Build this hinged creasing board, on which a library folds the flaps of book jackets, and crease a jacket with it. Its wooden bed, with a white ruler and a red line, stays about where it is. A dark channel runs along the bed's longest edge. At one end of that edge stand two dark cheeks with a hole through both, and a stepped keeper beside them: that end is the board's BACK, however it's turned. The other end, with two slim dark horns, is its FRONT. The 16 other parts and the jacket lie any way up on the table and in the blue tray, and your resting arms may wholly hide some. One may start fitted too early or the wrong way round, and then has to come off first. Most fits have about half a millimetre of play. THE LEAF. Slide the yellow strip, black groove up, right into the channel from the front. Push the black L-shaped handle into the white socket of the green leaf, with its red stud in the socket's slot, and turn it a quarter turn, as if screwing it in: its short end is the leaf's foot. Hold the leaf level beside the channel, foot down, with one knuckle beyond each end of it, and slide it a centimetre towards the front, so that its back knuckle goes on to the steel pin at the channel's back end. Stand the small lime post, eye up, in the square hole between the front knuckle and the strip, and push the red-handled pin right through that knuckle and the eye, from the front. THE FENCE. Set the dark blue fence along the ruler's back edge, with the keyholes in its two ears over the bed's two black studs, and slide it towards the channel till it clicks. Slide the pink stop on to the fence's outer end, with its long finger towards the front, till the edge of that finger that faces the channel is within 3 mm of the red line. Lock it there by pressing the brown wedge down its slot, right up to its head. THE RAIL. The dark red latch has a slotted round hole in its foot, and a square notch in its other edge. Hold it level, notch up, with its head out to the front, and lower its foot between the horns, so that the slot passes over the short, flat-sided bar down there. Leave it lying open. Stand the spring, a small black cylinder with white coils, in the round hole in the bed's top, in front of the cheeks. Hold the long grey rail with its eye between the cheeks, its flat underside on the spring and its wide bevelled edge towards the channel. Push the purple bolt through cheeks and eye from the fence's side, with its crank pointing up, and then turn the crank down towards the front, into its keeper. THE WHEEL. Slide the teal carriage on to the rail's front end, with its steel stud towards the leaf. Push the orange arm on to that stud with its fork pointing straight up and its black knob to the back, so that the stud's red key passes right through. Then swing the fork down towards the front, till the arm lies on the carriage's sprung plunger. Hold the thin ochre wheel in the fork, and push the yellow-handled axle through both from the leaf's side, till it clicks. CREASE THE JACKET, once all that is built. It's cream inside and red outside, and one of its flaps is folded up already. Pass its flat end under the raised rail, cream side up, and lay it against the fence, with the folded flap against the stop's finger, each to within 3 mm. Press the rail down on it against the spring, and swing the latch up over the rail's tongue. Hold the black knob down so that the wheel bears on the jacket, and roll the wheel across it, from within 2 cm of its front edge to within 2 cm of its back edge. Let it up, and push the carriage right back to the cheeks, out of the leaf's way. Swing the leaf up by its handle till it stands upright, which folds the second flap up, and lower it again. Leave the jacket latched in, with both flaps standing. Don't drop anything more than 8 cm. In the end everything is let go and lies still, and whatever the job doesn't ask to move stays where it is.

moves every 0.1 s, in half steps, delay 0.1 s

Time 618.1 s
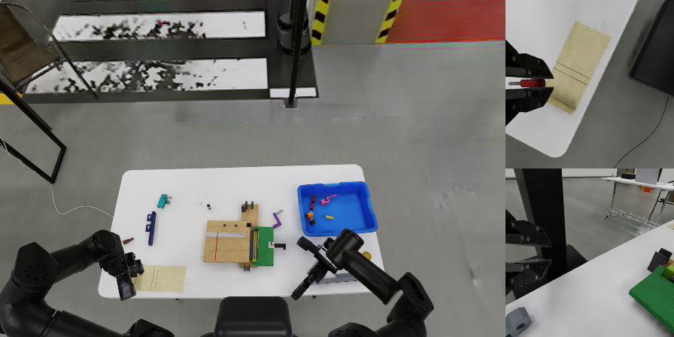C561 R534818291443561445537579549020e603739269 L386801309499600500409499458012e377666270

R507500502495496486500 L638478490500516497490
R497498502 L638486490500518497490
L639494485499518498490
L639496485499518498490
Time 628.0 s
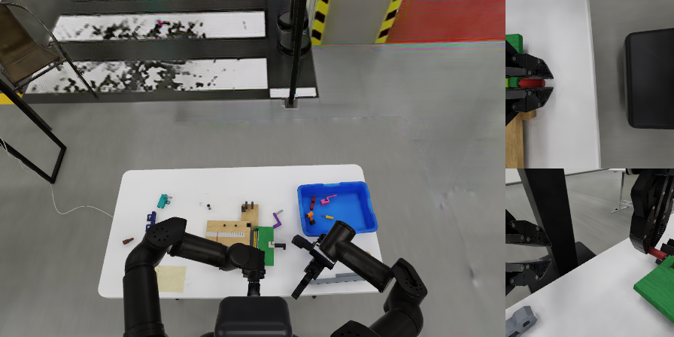C561 R534818291450564441542577548020e601735277 L493825311498600502400498504012e423718310

L502498506
Le496506498
hold
hold
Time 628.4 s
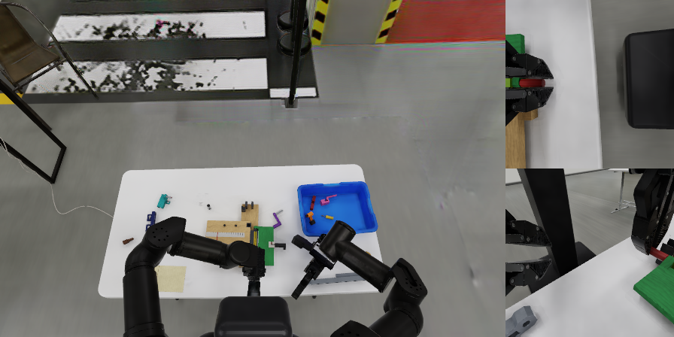C561 R534818291450564441542577548020e601735277 L494825311498600501400498504012e423718310

hold
hold
L500500500500500500514
L501500502500500500509
L500500500500500500507
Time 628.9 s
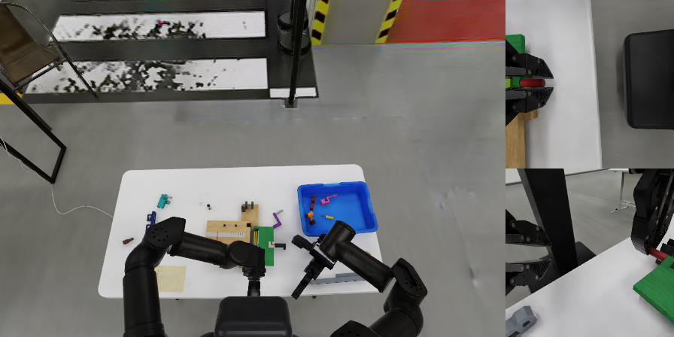C561 R534818291450564441542577548020e601735277 L494825312498600501400498504016e423718310

hold
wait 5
L500490500
L500482500
L501468502
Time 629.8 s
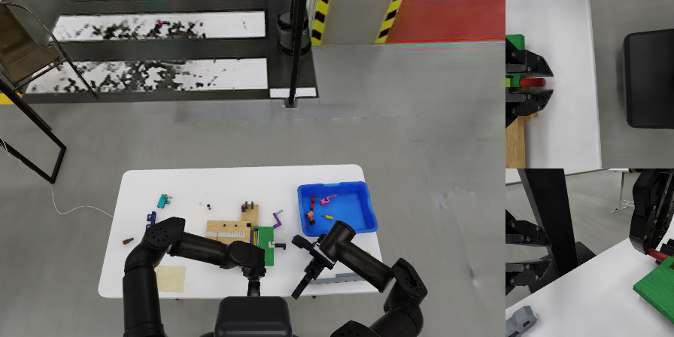C561 R534818291450564441542577548020e601735277 L494824311498600501400498504020e422718310

L502460503
L504448502
L504440502
L504460505
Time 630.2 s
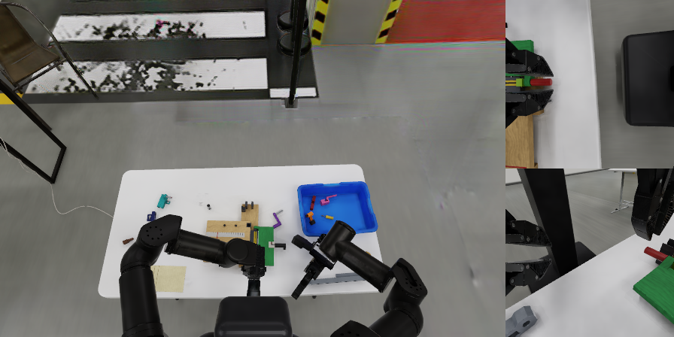C561 R534818291450564441542577548020e601735277 L493816311498600501400498504020e421715311

L504486505
hold
hold
L478500507503500500520
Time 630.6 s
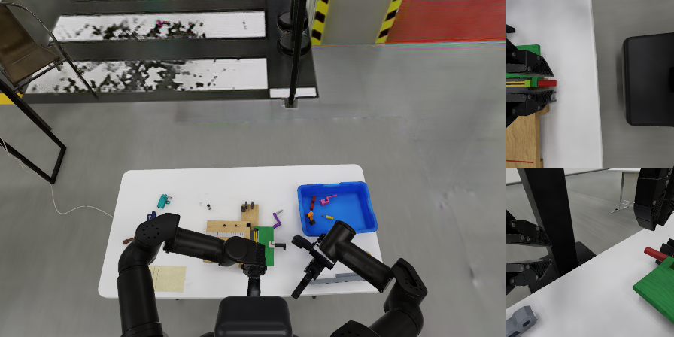C561 R534818291450564441542577548020e601735277 L494812311498600501400498504020e419712311

L458500514504500499520
L417500530510498500516
L389500539514498499506
L371502542516496501500
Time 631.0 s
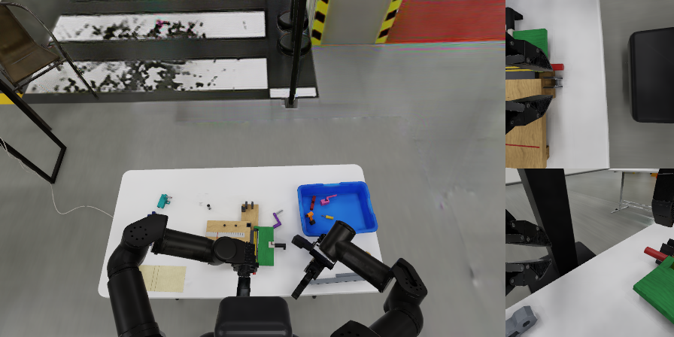C561 R534818291450564441542577548020e601735277 L483812316499600507400499503038e410710308

L371502542514498502500
L371502542516498501500e415460447
L371500545516496501500e420462440
L369500542514496502500
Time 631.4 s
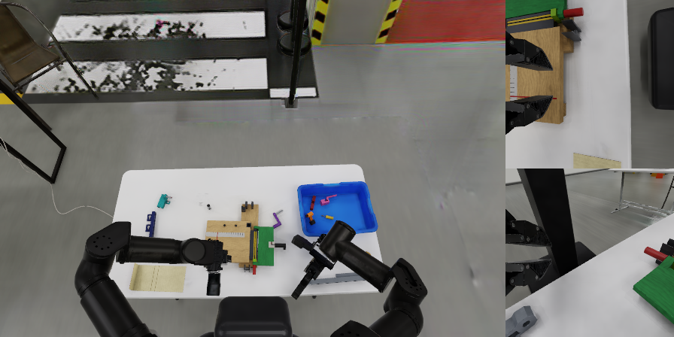C561 R534818291450564441542577548020e601735277 L457813325499598518400499501039e391703297

L371500542516496501500
L370502544516496501500
L370502544516496501500
L369502546516496501500
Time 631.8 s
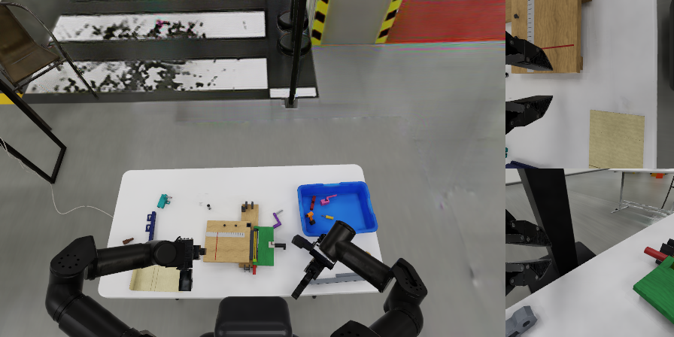C561 R534818291450564441542577548020e601735277 L432813334499596529400499500039e377700283

L368502545514496499500
L368500545516496501500
L367500546514494502500
L368502545514494502500e484496459
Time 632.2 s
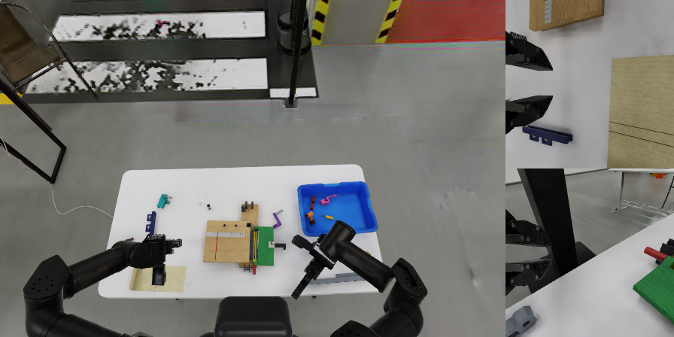C561 R534818291450564441542577548020e601735277 L406813343499592540400500498039e369699269

L367500546516496501500
L387508540513496500500
L408514535510496503500
L451518522
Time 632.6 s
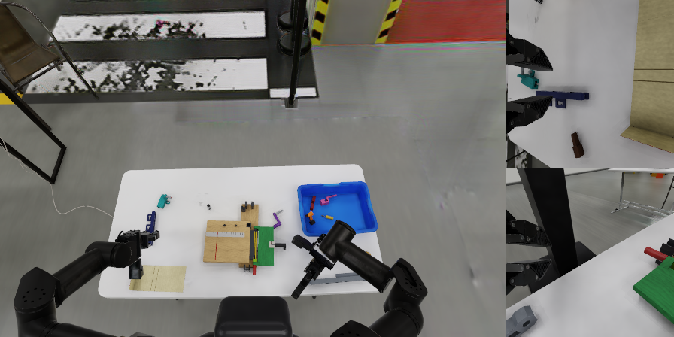C561 R534818291450564441542577548020e601735277 L383814353499587549400501496039e367700264

L480520510
L498512504
L499506498
L500504497
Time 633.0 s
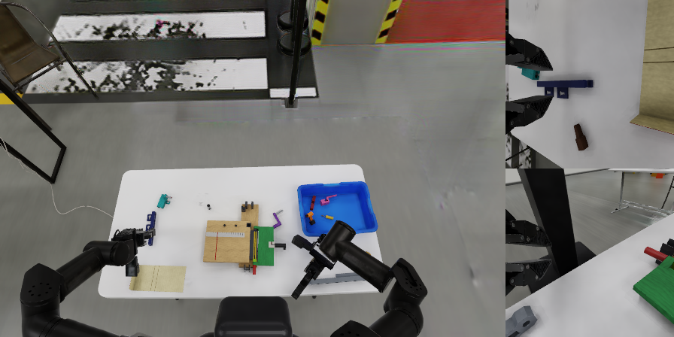C561 R534818291450564441542577548020e601735277 L379816355497586550400500496039e368700267

hold
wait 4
L497520512
L496536521
L495542519
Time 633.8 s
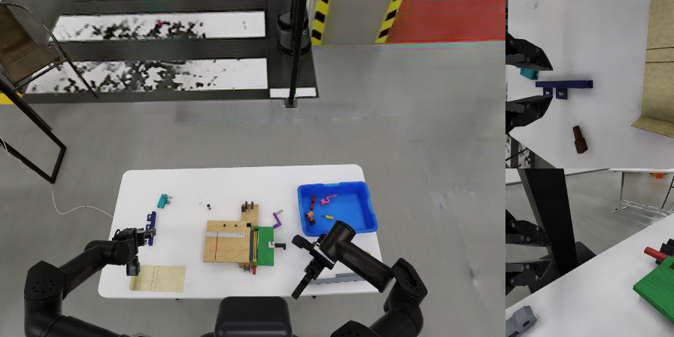C561 R534818291450564441542577548020e601735277 L379819357498586550400500495039e369701269

L495536514
L497520510
L499514508
L498514511
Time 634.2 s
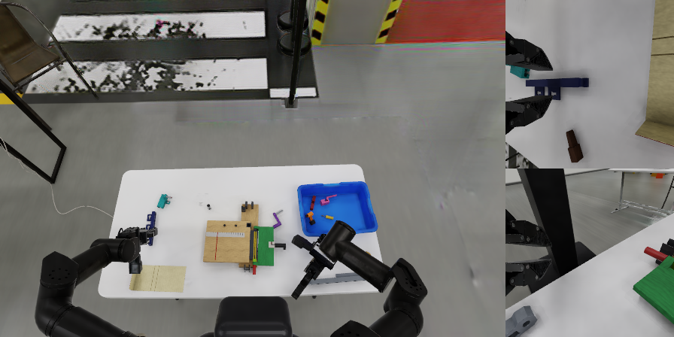C561 R534818291450564441542577548020e601735277 L378825359497587550400500495039e372703275

L500514510
L500512510
L500512510
L500512510
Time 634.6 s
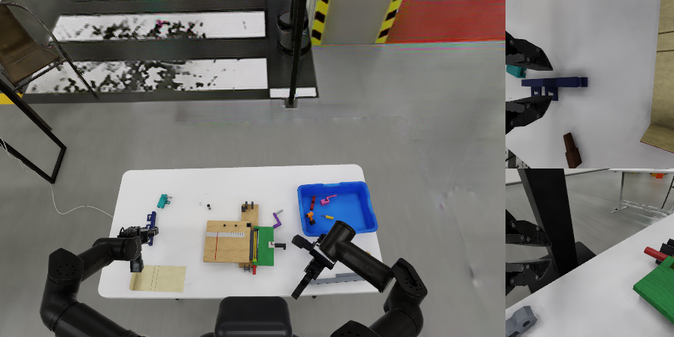C561 R534818291450564441542577548020e601735277 L378828361497587550400500495039e373705278

L502512509
L502506506
hold
hold
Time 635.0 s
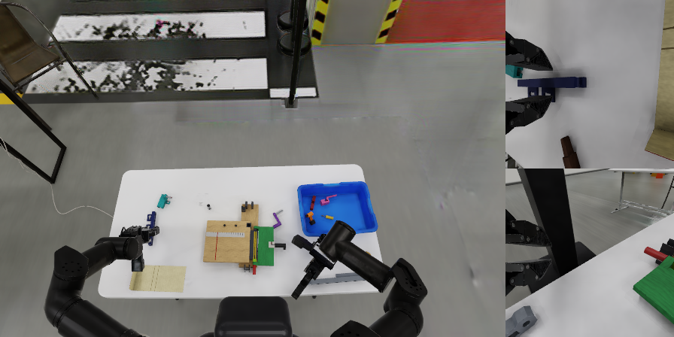C561 R534818291450564441542577548020e601735277 L378830362497587550400499495039e375706280

L500498503
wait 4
L500500500502500499461
L500500500502500499461
L500500500500500500470
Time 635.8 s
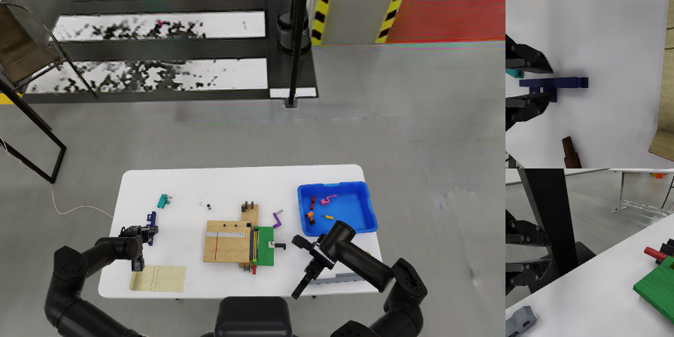C561 R534818291450564441542577548020e601735277 L378829362498586550400500495022e375706279

L503500500500500500487
L502500499500500500487
L502500499500500500487
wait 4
R484494509503504500500 L500488500
R467488520504508499500 L500478500
R432480539506516498500 L512458503500508500490
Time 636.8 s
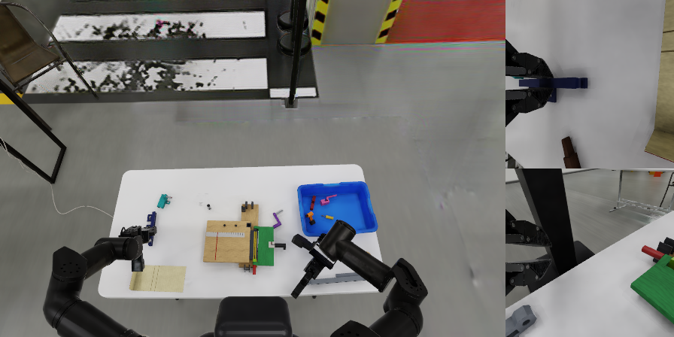C561 R533818293450565443544576548020e600736277 L378828362498587550400500495014e374705279

R404476555508524497500 L527446502500516500490
R390474566509528498500 L559448505502534499490
R386476569510530500500e447522533 L586458505502550499490
R388484575511532494500 L600470499502556499490
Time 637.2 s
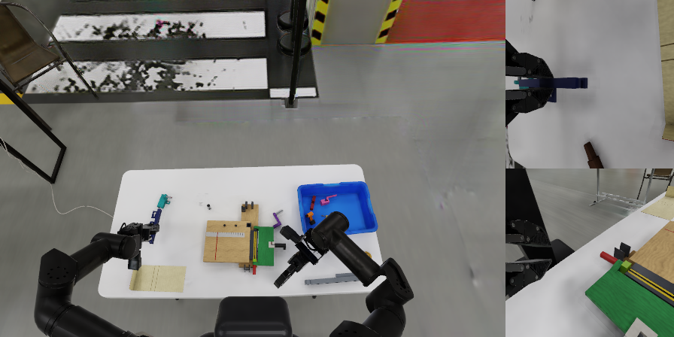C561 R516814302444570455554572544020e591743280 L387820362507587549401500514014e372701276

R377482583512534496500e435526530 L600474499502556499490
R367482583510536497500e439520529 L600480497500556500490
R369488582509536496500e443514528 L600482499500558500490
R380494573508532494500 L602484498500558500490
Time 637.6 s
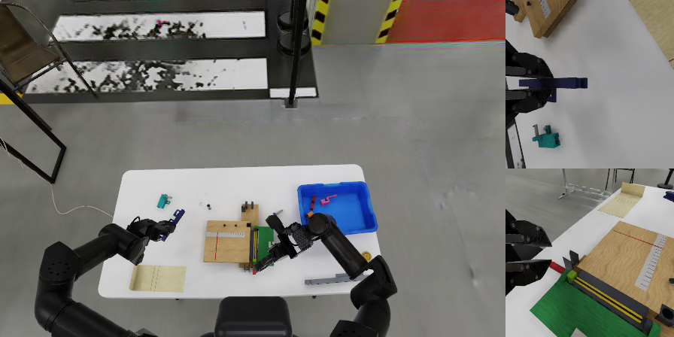C561 R494812317439575474565566537020e582747285 L408815361527586542415501553014e374697280

R389500562508528494500 L599484498501558502490
R394504558509526496500 L600486497501558502490
R394506555509524496500 L600488497500558500490
R421510538505518496500 L599492498500558500490
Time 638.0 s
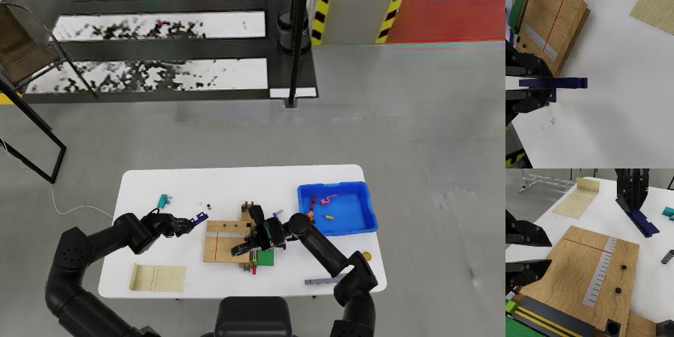C561 R472812332439579493575561526020e570750288 L429812360542586527445501584014e381695288

R441508522502512499500 L597494499502556499490
R476508511502506499500 L599498498502556499490
R489504498 L597504499500556500490e575508559
R498504497 L576518500500542500490e567518549
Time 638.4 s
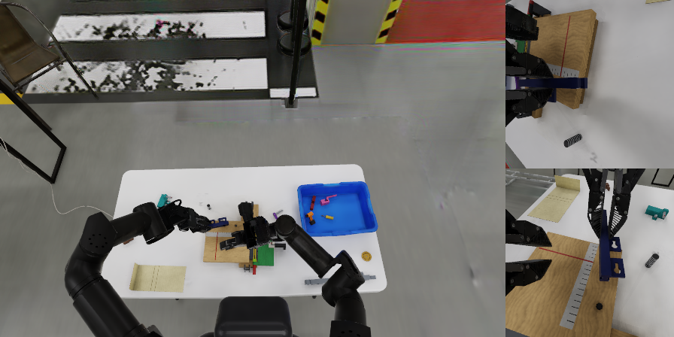C561 R463813337439580499578559522020e563751289 L450811359550586507484501599014e391695298

R499502496e508492507 L547532499501530502490
R499502496e509490508 L516536495500514503490
L507526500
L500512503
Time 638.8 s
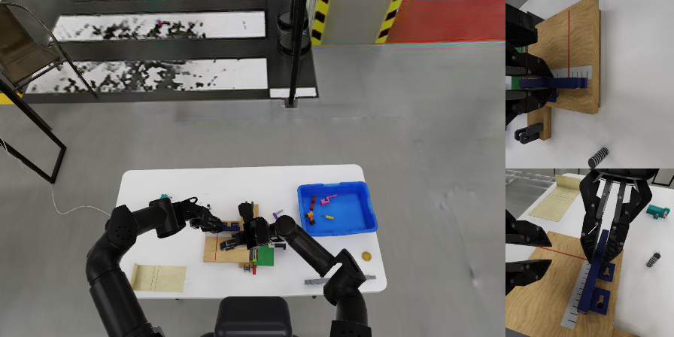C561 R463813337440580499578559522020e564751290 L459816358550587498502501600014e401699305

L502504503
L504498505
L502498503
hold
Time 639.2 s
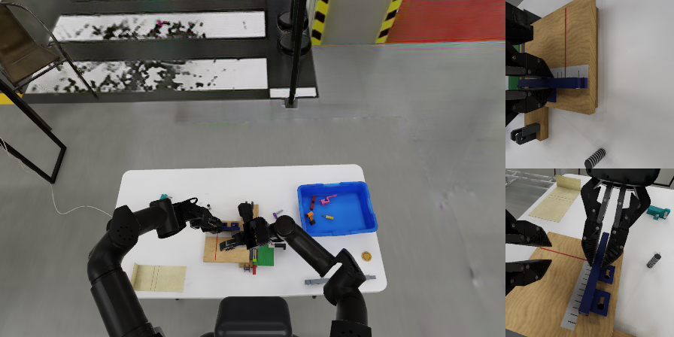C561 R463813337439580499577559522020e564751290 L458817358550587498502501600014e401700305

hold
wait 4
L499504498
L497506500
L497504500
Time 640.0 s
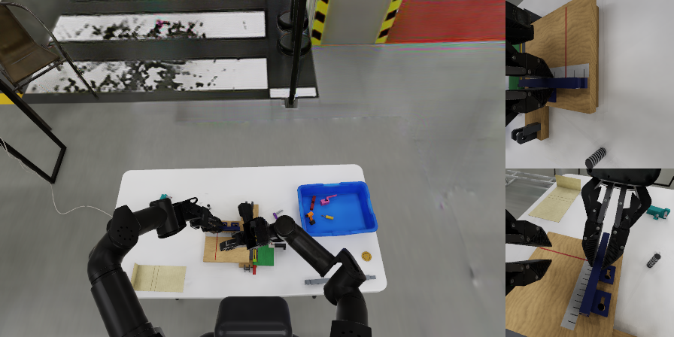C561 R463813337439580499578559522020e564750290 L459817359550586499502500600014e401700305

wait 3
L499504498
L499506498
L498510501
L498512501
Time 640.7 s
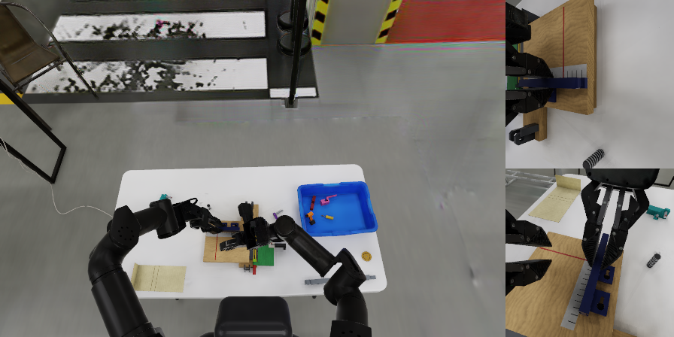C561 R463813337439580499578559522020e564750290 L458818358550586498502501600014e402701305

L500512500
L500510500
L500504500
hold
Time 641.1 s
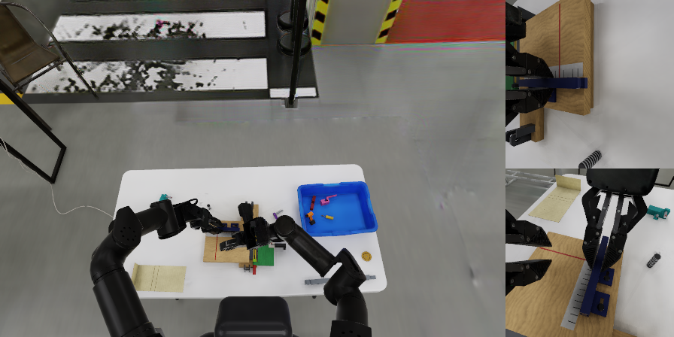C561 R463813337439580499578559522020e564750290 L458820359550587498502501600014e402703306

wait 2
L503500500
L506500501
L507500500
L507500500
hold
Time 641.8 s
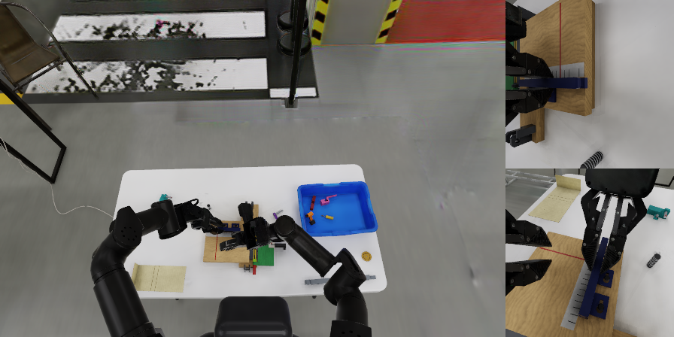C561 R463813337439580499577559522020e564750290 L459820358550587499502500600014e403703306

L503500498
hold
L500500500
hold
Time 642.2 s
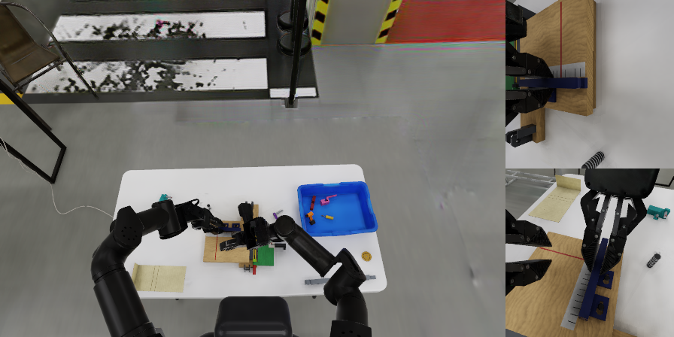C561 R463813337439580499577559522020e564750290 L459820359550587499502500600014e403703306

L501500502
hold
L500500500
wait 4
L504500499
L510500500
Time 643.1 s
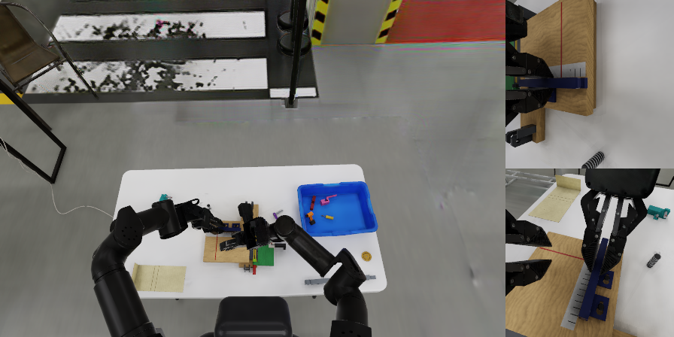C561 R463813337439580499577559522020e564750290 L460820359550587499502500600014e403703306

L512500499
L513500500
L512500499
L512500499
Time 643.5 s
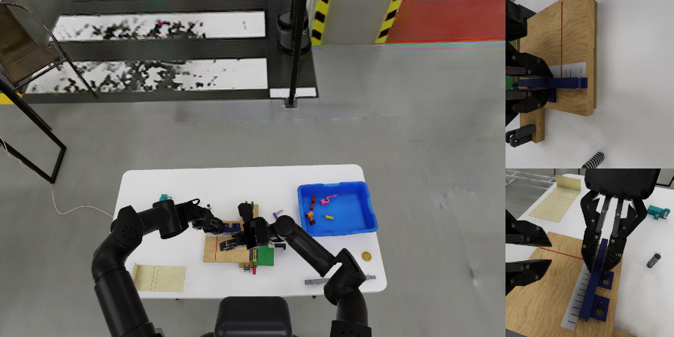C561 R463813337439580499577559522020e564750290 L460821359549587499502501600014e403702306

L512500499
L512500499
L512500499
L512500499
L512500499
L512500499
L512500499
L512500499
L512500499
L512500499
L512500499
L512500499
L514500499
L514500499
L516500501
L517500500
L517498500
L513500498
L506500498
L507498500
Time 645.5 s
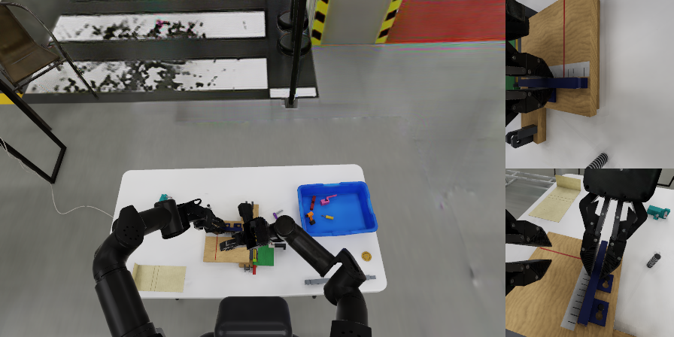C561 R463813337439580499577559522020e564750290 L461821359550587499502500600014e404702306

L507498500
L506500498
L506500498
L506498498
L506498498
L506500498
L506500498
L506498498
L504498499
L504500499
L503500500502500499514
L500500500500500500509
L499500498500500500507
L493502500
L487494502
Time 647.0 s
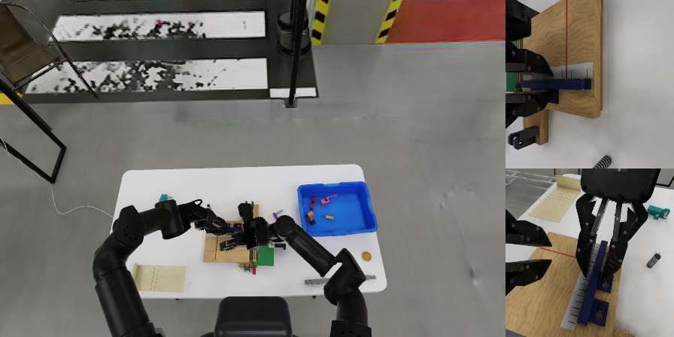C561 R463813337439580499577559522020e564750290 L463820358551586499502500600021e404702306

L482486503
L474474505
L470468503
L464460505
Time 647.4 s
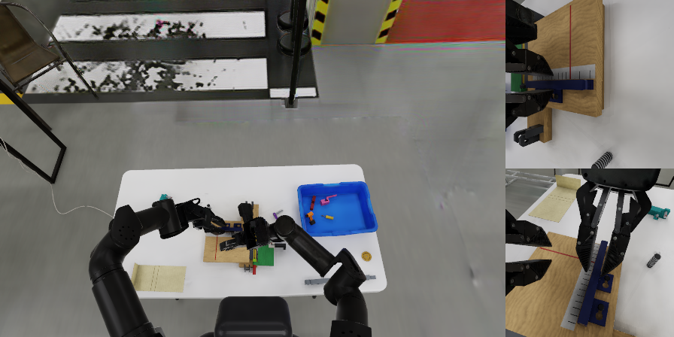C561 R463813337439580499577559522020e564750290 L461817358551586499502500600021e402700305

L461452505
L469470506
L484490505
L489504498
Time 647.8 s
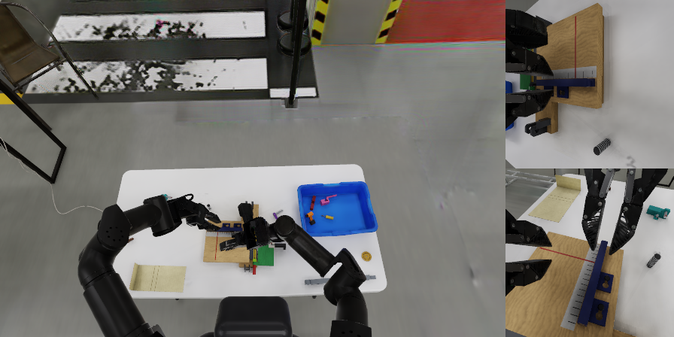C561 R463813337439580499577559522020e564750290 L457809359551586499502500600021e398694303

L488504501
L488502501
L488502501
L491502502
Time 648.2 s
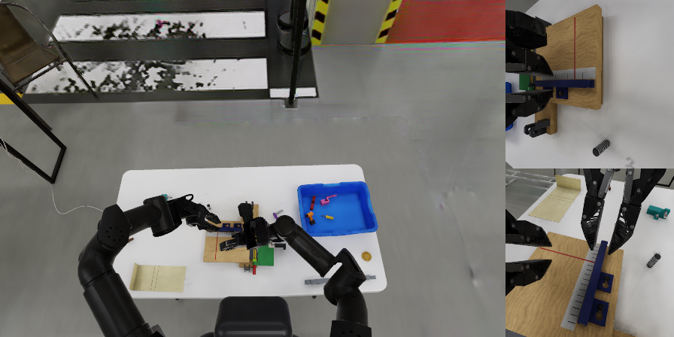C561 R463813337439580499577559522020e564750290 L456810359551586499502500600021e398694303

L496502501
hold
hold
hold
R519492508503500498540
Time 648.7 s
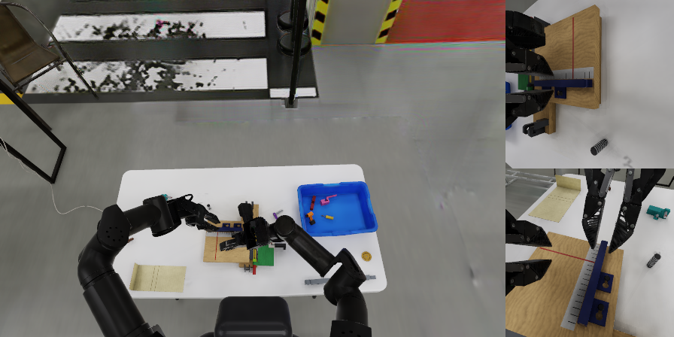C561 R463813337439580499577559522020e564750290 L456810359550587499502500600021e398694303

R539484515505502494540
R581474534510504490533
R608468546514504489515
R628470556516504485505
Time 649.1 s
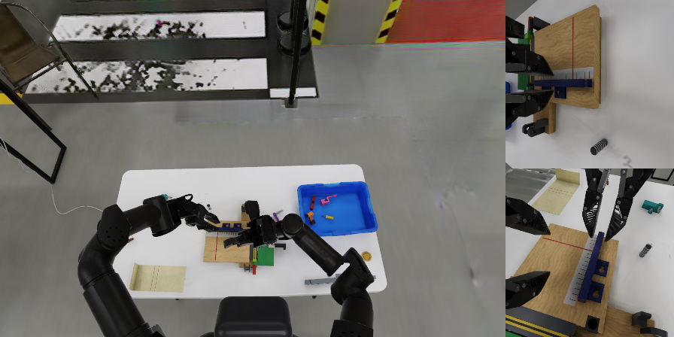C561 R474810341444583504581554524059e571748290 L456810359550587499502500600021e398694303

R627474555518504484500
R627480555518504484500
R628486553516504485500
R630490555516506485500
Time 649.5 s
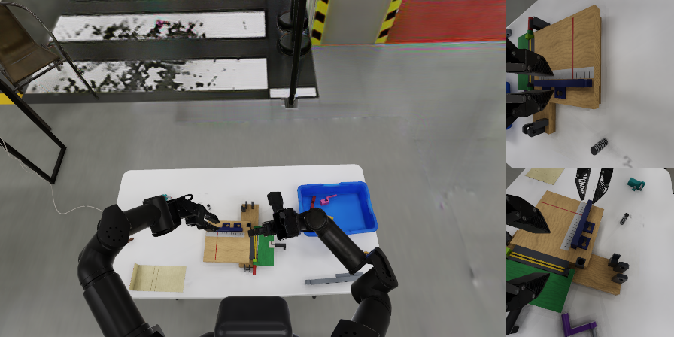C561 R500806351453587515587542527061e584742288 L456810359550587499502500600021e398694303

R631492554518506484500
R629492550518504484500
R627494552515504484500e535480481
R628496553515506484500e531482481
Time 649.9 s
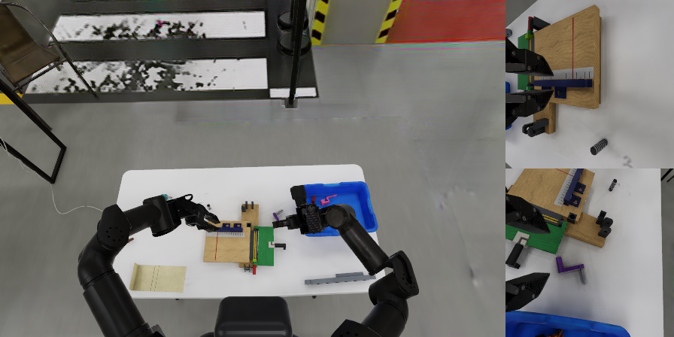C561 R526805362464589527592528529061e595736284 L456810359550587499502500600021e398694303

R627498552515506486500
R632508548515506484500
R630510549515506484500
R626518547515504484500
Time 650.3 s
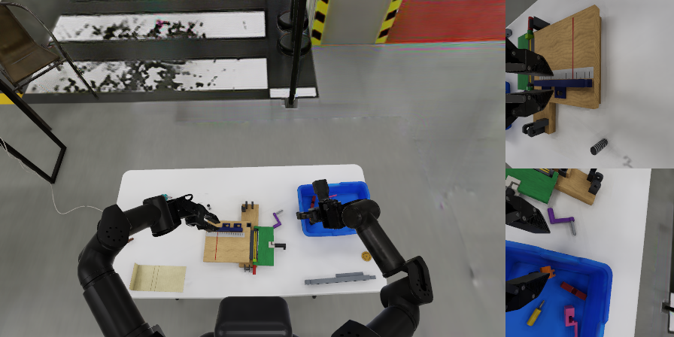C561 R552805373475589539595514528061e601731281 L455810359550587499502500600021e398694303

R629524548515504484500
R606534540512504486500
R584540534510504490500e496512498
R540534520504502495500e488516504
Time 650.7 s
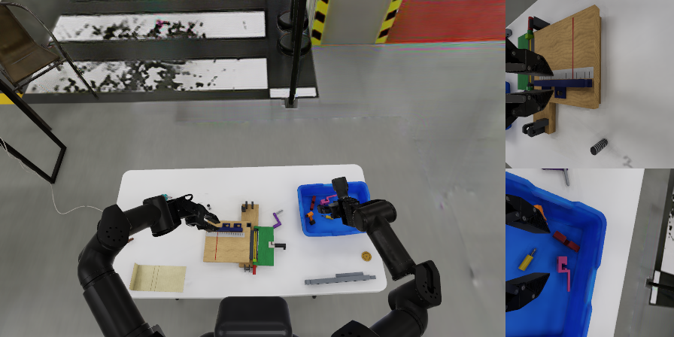C561 R576810383486586549596501527061e604729279 L455810359550587499502500600021e398694303

R509528508
R494514505
R497506502
hold
